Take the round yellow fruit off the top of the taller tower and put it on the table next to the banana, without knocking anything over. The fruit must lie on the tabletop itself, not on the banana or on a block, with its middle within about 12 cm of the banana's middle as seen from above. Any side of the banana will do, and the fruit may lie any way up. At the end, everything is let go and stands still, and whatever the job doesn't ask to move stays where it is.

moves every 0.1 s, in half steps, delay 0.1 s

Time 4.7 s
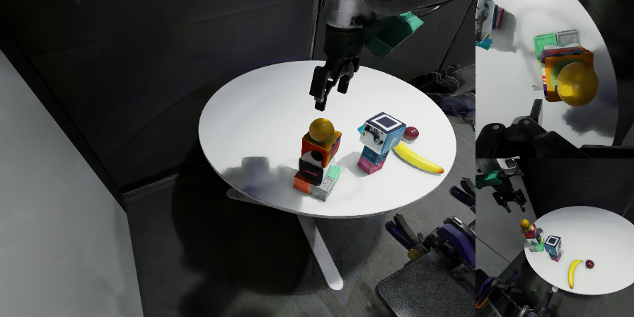C546 R545590373499600500428499431084e617461303

R491572509
R496566508
R496554508
R497544507
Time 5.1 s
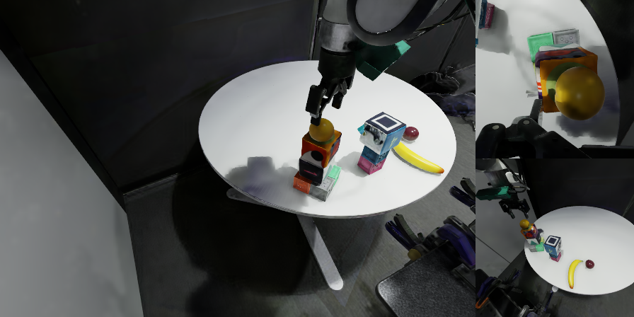C546 R544601374498600498429497430084e614464309

R496538505504502495500
R498532504504502495500
R498526504504504495500
R499524506505504496500
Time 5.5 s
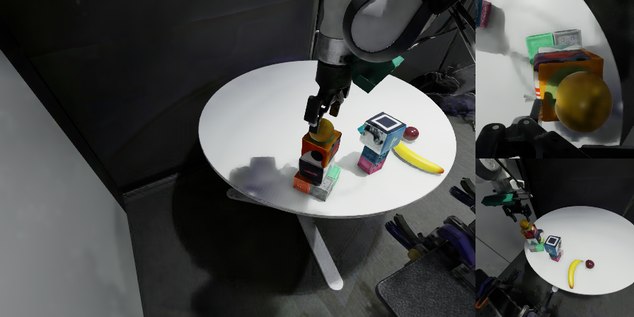C546 R544607374499600498429498430084e613467312

R499522506505504496500
R501520504505504496500
R500520503505504496500
R500514503504504495500
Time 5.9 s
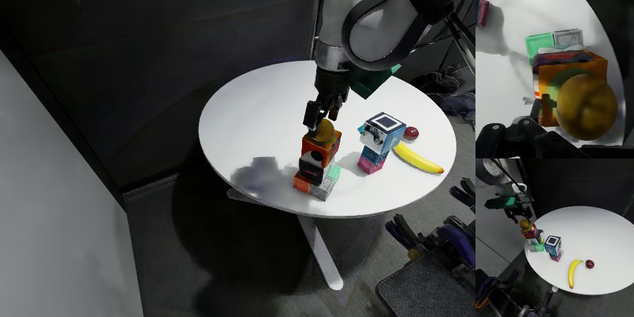C546 R544610374499600498429498430084e612468314

R500510503504502495500
R500504503505502496500
R500502503505504496500
R501500502505504496460
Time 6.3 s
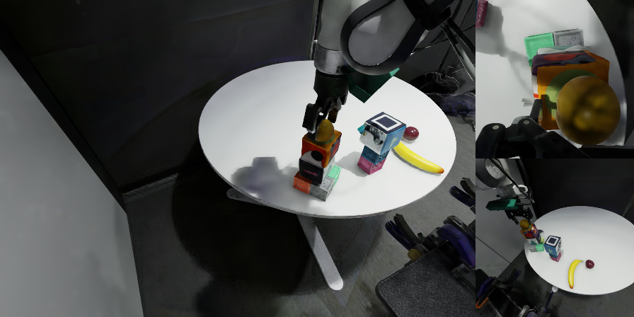C546 R544611374499600498429498430084e611469314

R501500502504504495460
R500500500503502498460
R500500500502502499460
R501500502502502499460
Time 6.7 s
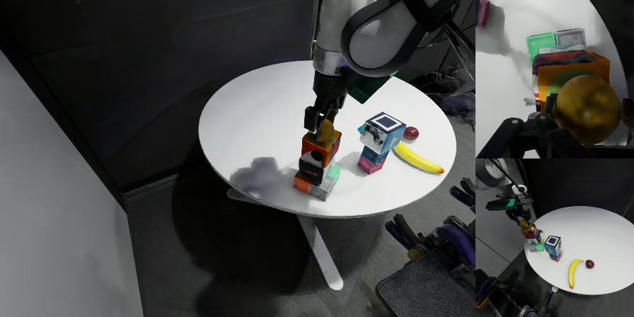C546 R544611374500600499428500430055e611469314

R501500502500500500460
R501500502500500500460
R500500500500500500460
R500500500500500500460
